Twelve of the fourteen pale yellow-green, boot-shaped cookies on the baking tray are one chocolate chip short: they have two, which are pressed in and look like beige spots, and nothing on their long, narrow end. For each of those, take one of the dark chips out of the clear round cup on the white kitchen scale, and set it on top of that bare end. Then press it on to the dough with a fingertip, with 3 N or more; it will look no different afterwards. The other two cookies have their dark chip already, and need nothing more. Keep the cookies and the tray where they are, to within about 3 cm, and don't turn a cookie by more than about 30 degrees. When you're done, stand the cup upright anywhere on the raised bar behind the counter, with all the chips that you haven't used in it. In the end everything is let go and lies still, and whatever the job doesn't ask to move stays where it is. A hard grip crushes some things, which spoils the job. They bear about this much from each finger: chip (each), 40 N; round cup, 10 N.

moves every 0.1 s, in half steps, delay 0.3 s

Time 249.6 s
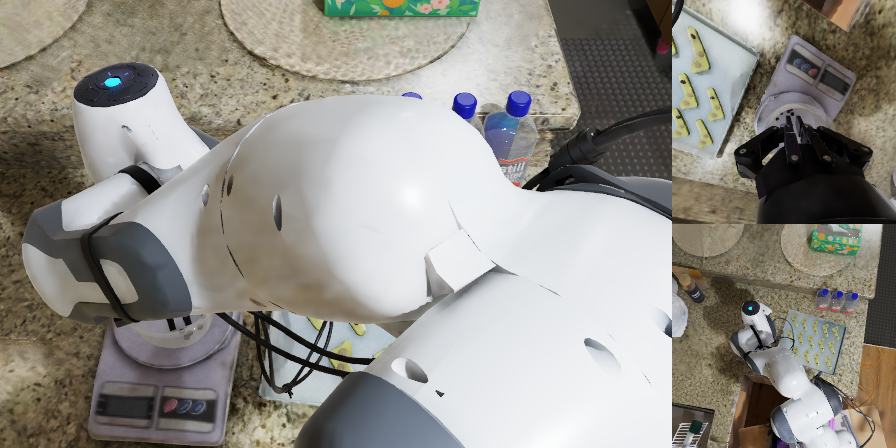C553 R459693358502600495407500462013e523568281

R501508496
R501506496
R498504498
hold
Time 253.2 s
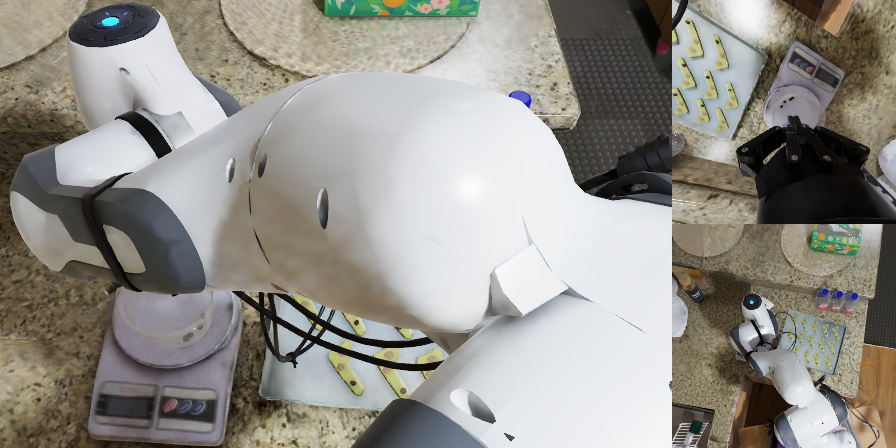C553 R463678364501600498408500461006e528565277

R660552587504480503495
R623576569504482503495
R589592554502486502495
R544590533500490502495
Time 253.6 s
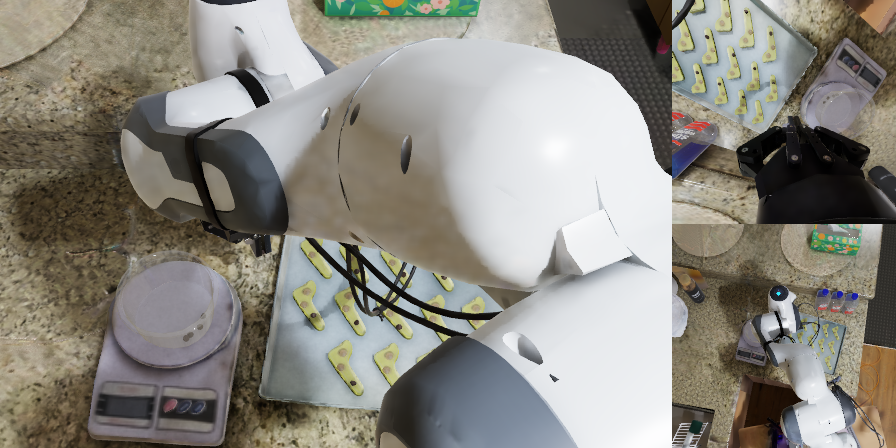C553 R489680379501600499411501455006e533565281

R513580519500492502495
R496554509500494502495
R493532507
R493516505
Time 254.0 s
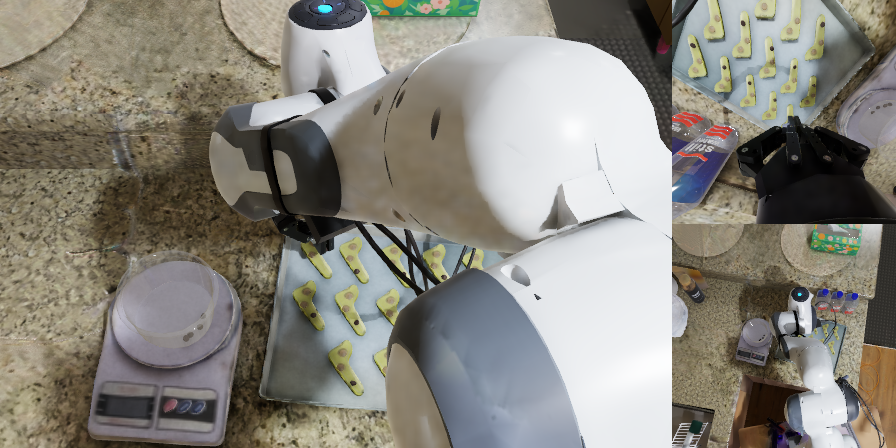C553 R501694385501600500413501451006e534568287

R493510505
R493510505
R493512503
R493510503
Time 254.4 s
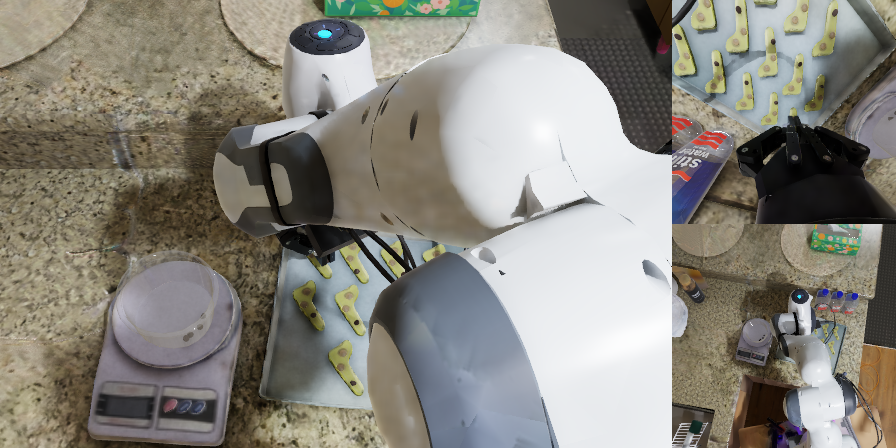C553 R501698385502600500413501451006e532570290

R493508503
R493504503
R493502503
R493502503
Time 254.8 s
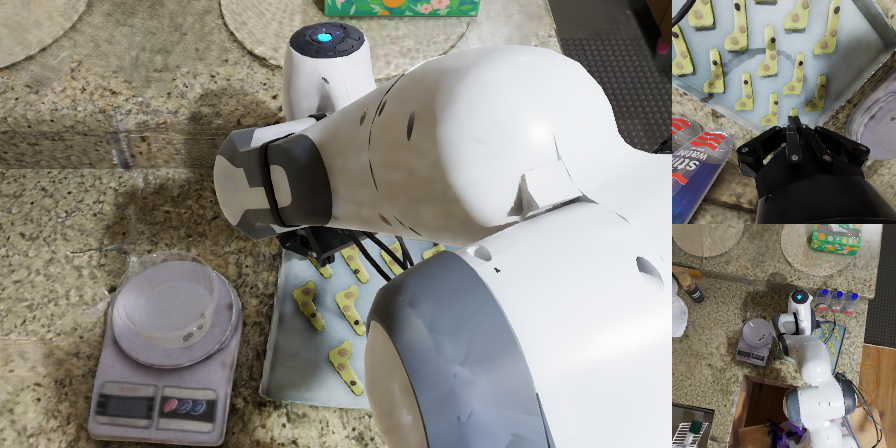C553 R501699385502600500413501451006e532570290

R495502503
R497502504
hold
hold
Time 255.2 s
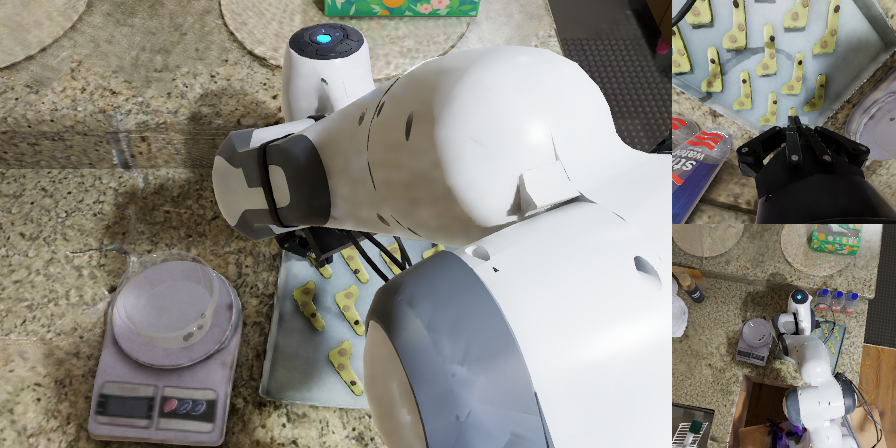C553 R500699385501600500414501450006e532570290

hold
hold
hold
R498506502
